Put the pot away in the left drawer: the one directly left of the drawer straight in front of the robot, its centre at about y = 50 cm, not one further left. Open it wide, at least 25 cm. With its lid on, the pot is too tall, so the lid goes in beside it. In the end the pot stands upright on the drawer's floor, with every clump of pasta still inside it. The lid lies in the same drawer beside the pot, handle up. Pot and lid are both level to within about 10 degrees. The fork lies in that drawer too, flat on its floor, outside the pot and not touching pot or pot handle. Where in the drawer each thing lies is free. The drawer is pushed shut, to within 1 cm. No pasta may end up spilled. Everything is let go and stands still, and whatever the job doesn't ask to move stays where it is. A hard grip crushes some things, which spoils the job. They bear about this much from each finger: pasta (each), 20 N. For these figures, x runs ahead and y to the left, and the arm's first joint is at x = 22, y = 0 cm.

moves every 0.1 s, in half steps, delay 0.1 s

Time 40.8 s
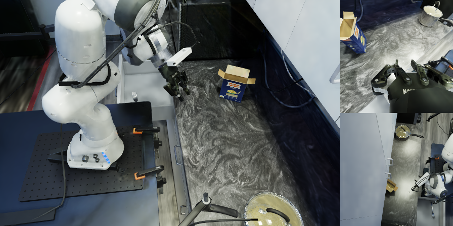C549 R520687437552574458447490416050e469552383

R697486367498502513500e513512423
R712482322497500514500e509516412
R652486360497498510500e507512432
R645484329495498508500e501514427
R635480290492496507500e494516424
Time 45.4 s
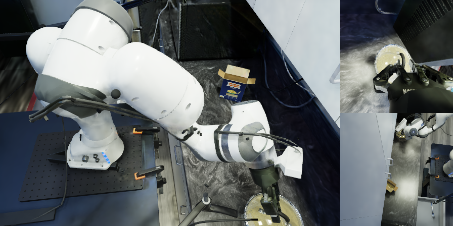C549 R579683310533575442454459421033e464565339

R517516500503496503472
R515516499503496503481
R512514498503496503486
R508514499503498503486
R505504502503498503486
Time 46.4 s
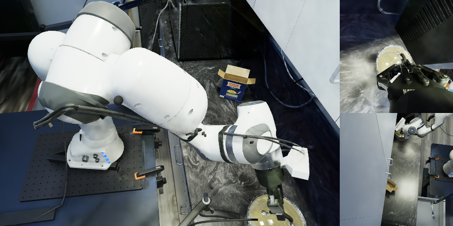C549 R582682311532577445457460419014e465566338

R509382573491490493490
R504382577487486492490
R487412553487490494490
R473442527489496498490
R468466505491500499490
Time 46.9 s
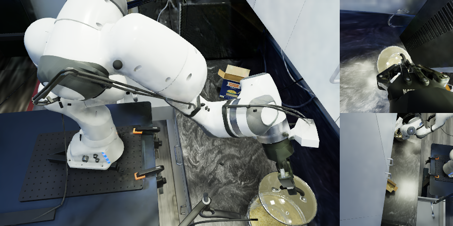C549 R588667323539574446461460417013e463559346

R470478498494502500490
R474480499
R477478500
R481476500
R487476498
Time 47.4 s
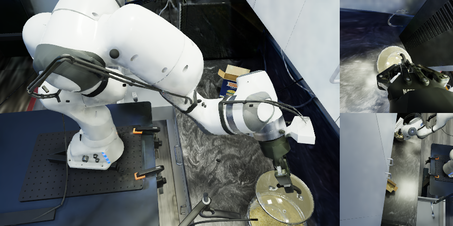C549 R586666324539574445462459417013e461557349

R493478498495502498490
R497484499
R501490497
R503498497
R504502499
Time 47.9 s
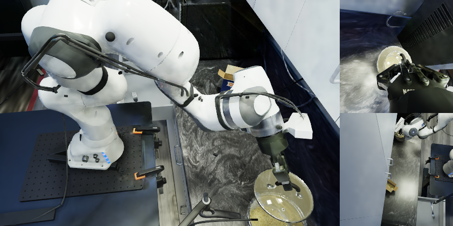C549 R584663324539572443461456419013e460554353

R504504499
R504504499
R504504501
R504504501
R505504502
R504504501
R504504501
R504504501
R504502501
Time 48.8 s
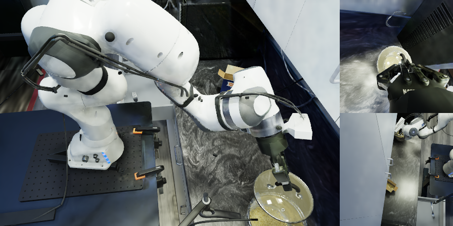C549 R584663324539573443461457419013e460555353

R506498498
R506496498
R506496498
R504498499
hold
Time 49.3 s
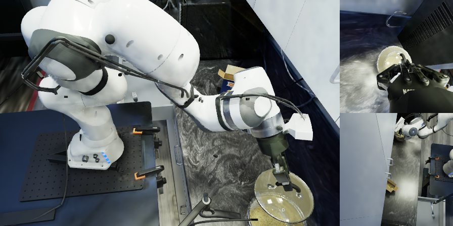C549 R584663324539573444460458418013e460555352

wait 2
R504510528499492503490e504502501
R506538606498476507490e517506500
R502578723498452511490e537512502
R494572702498458511490e531512504
R465596787498440513490e546516509
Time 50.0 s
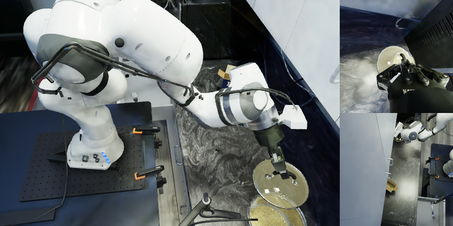C549 R586669340545574449473457414013e463556352

R465566698497458510490e532510506
R423588789497434510490e548518510
R434562707498452507490e534514507
R373580807500426506490e555522516
R396556720499446504490e539516514
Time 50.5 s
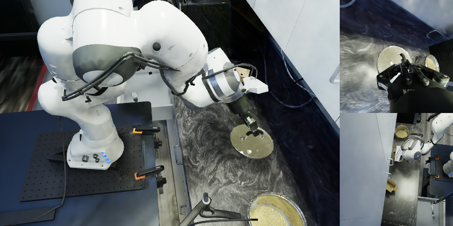C549 R578683389556577469511456411013e471559354

R322564802501420502490e558526526
R361544710500442500490e543518519
R279546771506418500490e558526532
R334530683506442500490e540520522
R256526720510422498490e553528534
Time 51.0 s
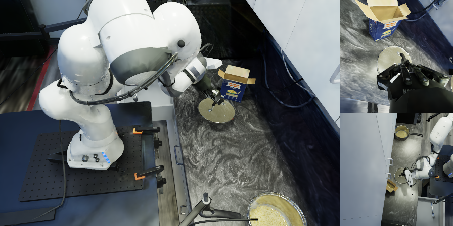C549 R550693440562578499552458425013e480563359

R322514643508446497490e536520523
R255508663512430498490e547526536
R325504604510452498490e532520525
R280498609515442499490e537524533
R278492593516442498490e536524536
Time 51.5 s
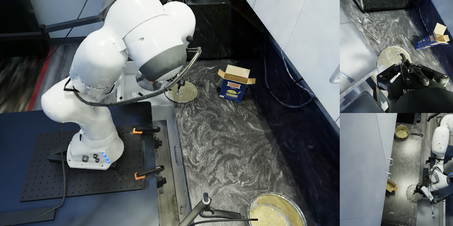C549 R512695471556578529578461452013e488567366

R305490572515450499490e530522532
R370492540510470498490e520514520
R437494514506488500490
R477494502
R490494497
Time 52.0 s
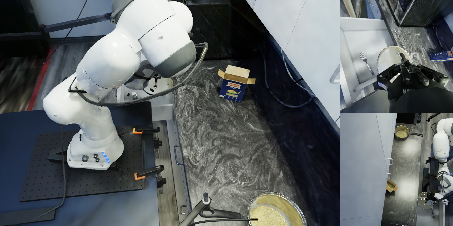C549 R485695482547575546588463470013e493569371

R490494497
R490494497
R490496497
R492496495
R496498495
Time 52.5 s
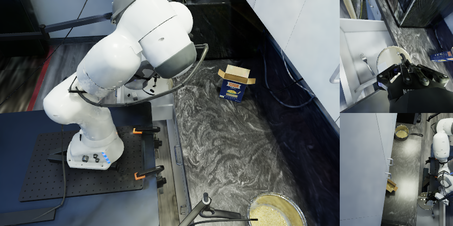C549 R484694482547575547588464470013e493570371

hold
hold
hold
hold
hold
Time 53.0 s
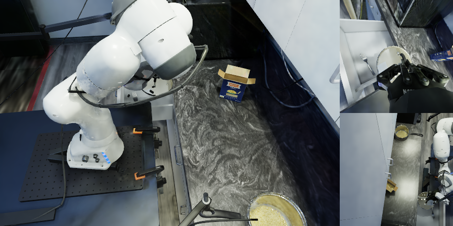C549 R484694481547575547588464469013e493570371

R478516514
R457532528
R438548539497500499490
R435564551495500498490e537532644
R445574560493500498490
R460580559491502499490
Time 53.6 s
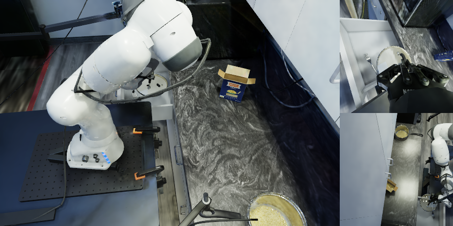C549 R476700485548574547588463469013e497573383

R478588557491502499490
R492598550489504500490
R499602545489504500490
R510606539491502499490
R517610534494500500490
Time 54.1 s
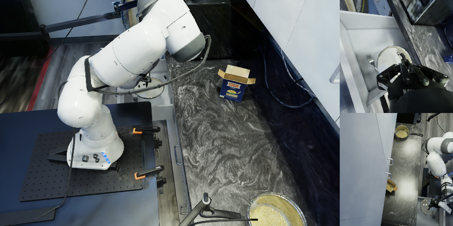C549 R472713494550575544587461469013e502584404

R523610530
R529610521
R533610516
R534606511
R532602507
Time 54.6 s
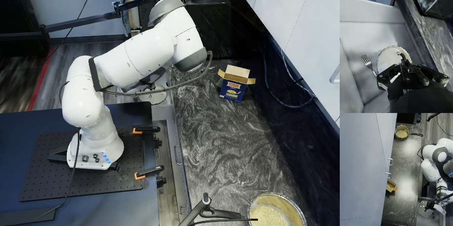C549 R477730499550575543587461469013e507598412

R531596504
R524582502
R520568501e491526539
R511552502e485510540
R509540501
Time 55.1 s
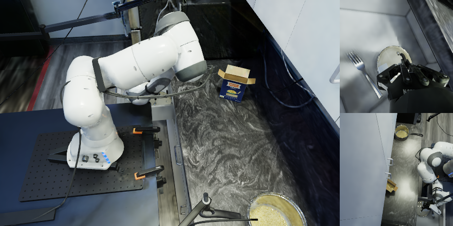C549 R482744499550576542586461468013e509609414

R507528502
R506524500
R508522497e481486535
R507524495e481484535
R505520496496496499527
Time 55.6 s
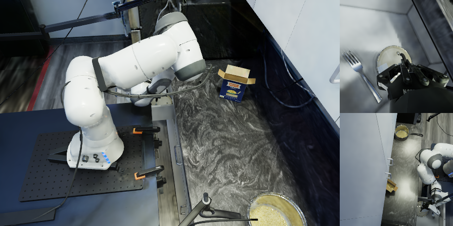C549 R483747500550575542586461468013e509610417

R504518492496496499527
R501500485494496500526
R498482477494496500518
R499442462492498503509e473402495
R499406445491500505500e466366472
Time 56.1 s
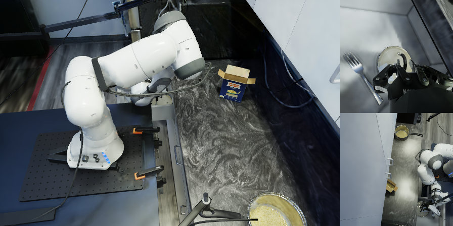C549 R482747501550575543586461468040e508608417

R513378425489504510505
R528366407486506516505
R544368391485508518500
R553376381483508519500
R557384375481508519500
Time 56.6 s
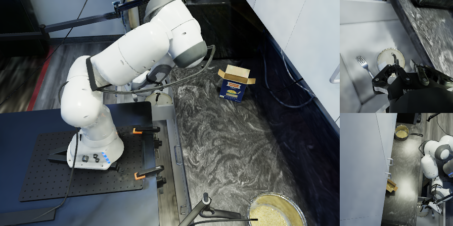C549 R484727494543581541589471464045e504588405

R556392373481508519500
R557396375481508519500
R558398377481508519500
R560400378481508519500e313362478
R562400382483508519500e289372521
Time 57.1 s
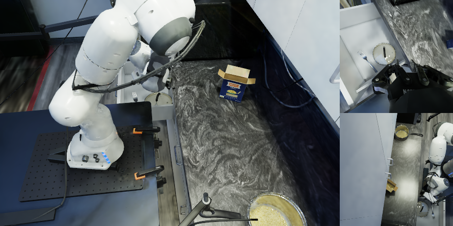C549 R495708477530589534590485460045e488564386

R547428411486506509500
R531454440489502500500
R512476468492500495500
R502484487494500496500
R502488493
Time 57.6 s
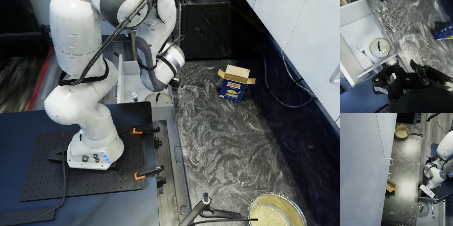C549 R501698464525593527590488458045e468551387

R503490497
R506492498
R504494499
hold
hold
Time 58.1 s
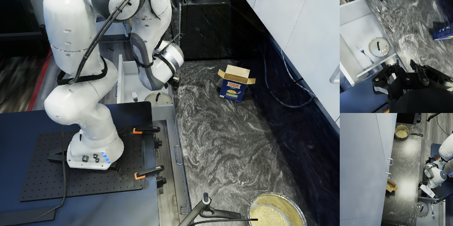C549 R501697464526593526590487458045e464549389

hold
hold
hold
hold
R516500496503504501500e512504491
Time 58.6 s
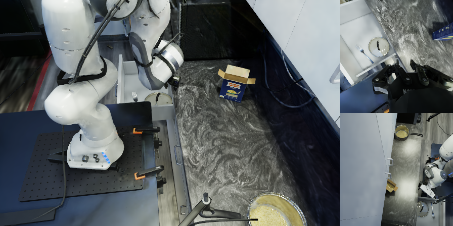C549 R501697464526593526590486458045e463549389

R563494480503516501500e519506481
R633486450504536501500e528510466
R708478404508556499500e537514449
R769474337510574498500e544518429
R704482365508556499500e539518437
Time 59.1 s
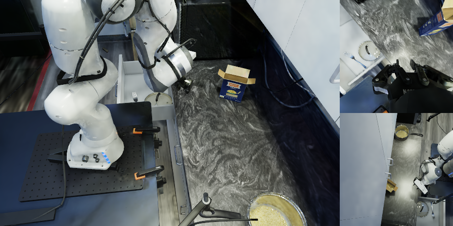C549 R521695454532592521579486440045e464550386

R708488310509562501500e543522425
R708494244509572501500e542526415
R658500294506556500500e536524430
R651502229504564499500e534528418
R588514319505542502500e531524438
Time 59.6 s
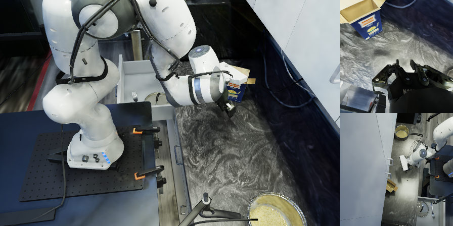C549 R562688412542590507545486412045e468551376

R588512247503554501500e526526429
R572512191501562502500e522528424
R547516253501548502500e517524436
R524520243499546503500e517526434
R501526279501540504500e517526441
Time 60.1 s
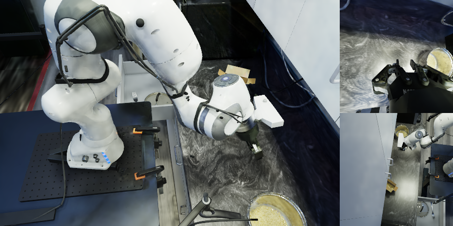C549 R577685361545589491511484402045e468553366

R496526323501532504500e516524450
R494530394501518504500e516520462
R494534460502508506500
R497536497505502507500
R496536508505500507500
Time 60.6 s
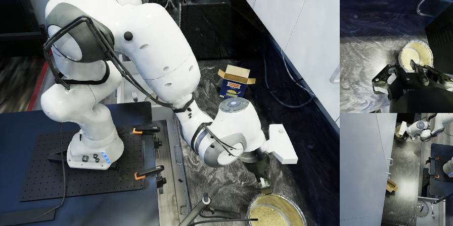C549 R577684334544588482494483402045e468555361

R496534506503500508500
R494536506503500508500
R495532504502500506500
R497522499
R499512496
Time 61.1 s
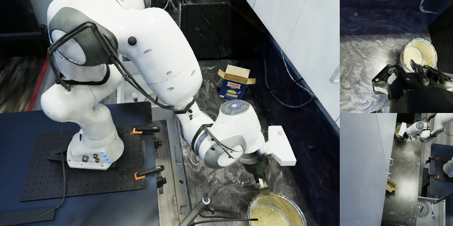C549 R577687335542589484494485401045e470556360

R500502494
R499496496
R497494497
R497496499
R496496499
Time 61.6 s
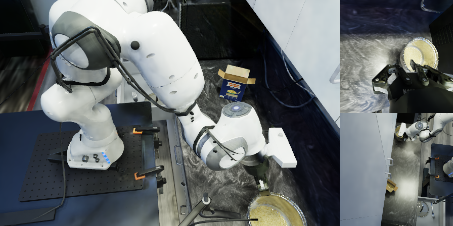C549 R577689335542590484495485401045e471557359

R496496501
R496496501
R498496501
R498496501
R498496501
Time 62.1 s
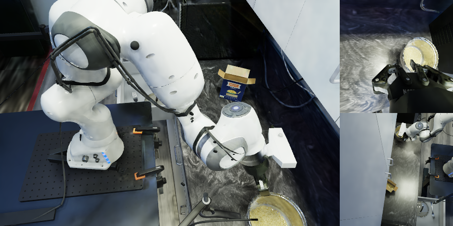C549 R577689335542590484495485401045e471557358

R511512496500498500500
R524530489499494498500
R533550486
R541570485
R547582489
R551588494e577568466
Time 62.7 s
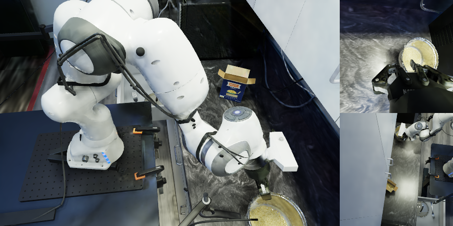C549 R579692332542589482496483402045e474560357

R547576496e566562472
R542562498
R533544499503498497460
R524530502503498497460
R518520504503498497460
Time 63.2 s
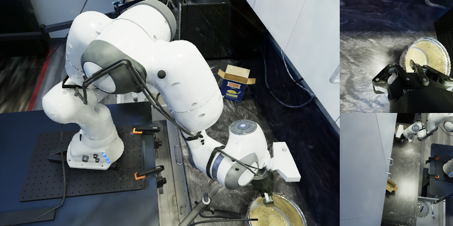C549 R584702331541589483496483402037e482567353

R513514506504496499467
R511514507504496499477
R508514505502496499486
R506514506502498499491
R505514507502498499491
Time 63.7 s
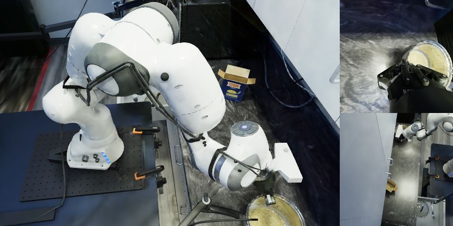C549 R586702331542589483496483401008e483568353

R503502508503498501491
R501492508
R496464512
R488438515
R471400532498500501491
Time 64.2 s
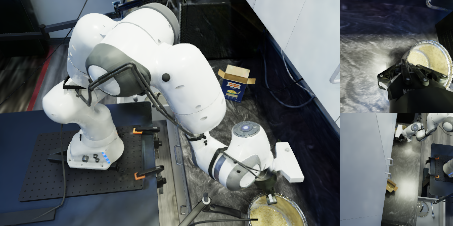C549 R587702332543589485496485401008e483568353

R452366545494500500491
R429340555485502499491
R430362536482502502491
R417358536475504502491
R428394518478504504492
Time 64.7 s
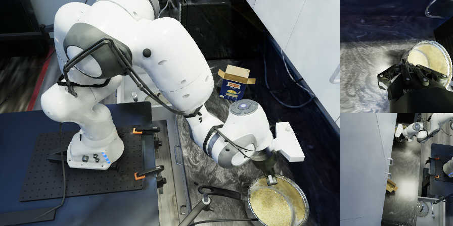C549 R585687342545588487496488401008e474559358

R441422502482502502491
R454444489486502503491
R466460482488502502492
R474464482488502502492
R481462481488502502491
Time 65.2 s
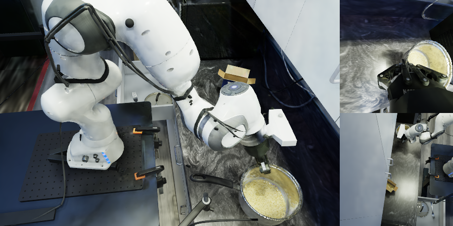C549 R579680346544588484495484401008e466553365

R486460484489500500492
R491460486491500499491
R497468491493500498491
R498478494
R502490499
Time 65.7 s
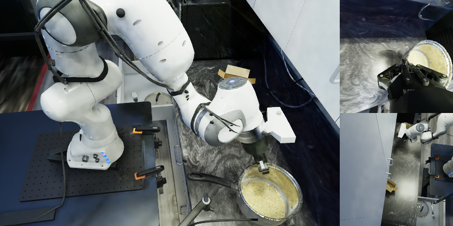C549 R577676343544588479495480402008e463551368

hold
R504506501
R506508500
R506506500
R506506500
R506506500
R506506500
R508504499
R508502499
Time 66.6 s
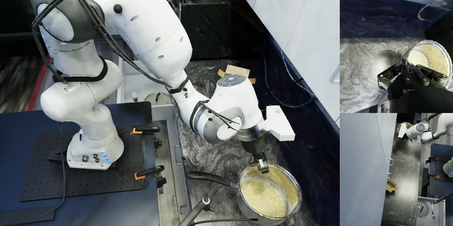C549 R576675344543588479495479402008e462550369

R508500497
R508498497
R504498499
hold
hold
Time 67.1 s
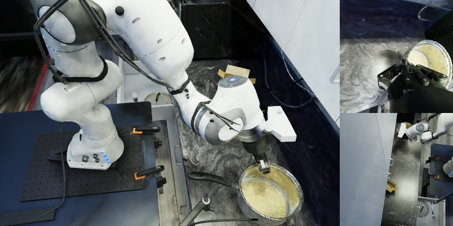C549 R577675343544588479495479402008e463551368

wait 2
R499504515500496500492e501500502
R498514554501486502492e503500503
R494530613499472504492e509502507
R484546684500456506492e515504512
R460560750503444509492e518504515
R461546699505458507492e512502515
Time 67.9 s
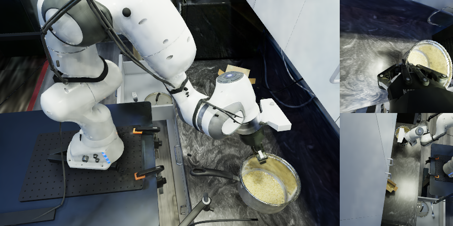C549 R577680359544588485511478403008e464551369

R436548725505450509492e512502515
R405546749505438507492e512502517
R419534693504452505492e507500512
R382534727508442505492e508500516
R342530746508428505491e509500518
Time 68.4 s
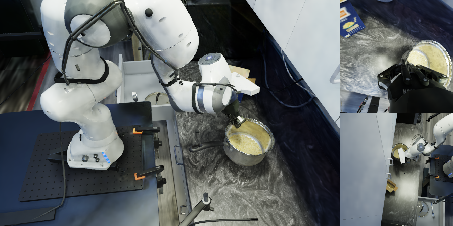C549 R565689403541591503547482414008e468552371

R369520690508444504492e505500513
R328516707510436505492e504500516
R294508706510426503492e502498516
R335502655510442503492e500498511
R303496654512436504492e498498511
